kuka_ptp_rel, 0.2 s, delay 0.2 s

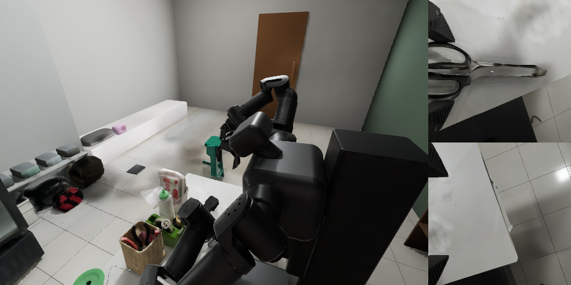R joints -11 -122 21 -141 121 -47 -34, 273 -383 176, 5 7 -100, -94 35 -2, 106. L joints -45 37 -82 -137 -10 72 -63, 215 -14 21, -12 -33 -94, -94 34 0, 85. Camera -25 560 836, 33 -83 -45, -93 -37 0

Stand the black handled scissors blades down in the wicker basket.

R: GRIP(105.6)
L: PTP_REL {A1 -4.44, A2 7.36, A3 0.38, A4 -5.80, A5 -1.39, A6 -8.64, A7 -1.15}
L: GRIP(54.3)
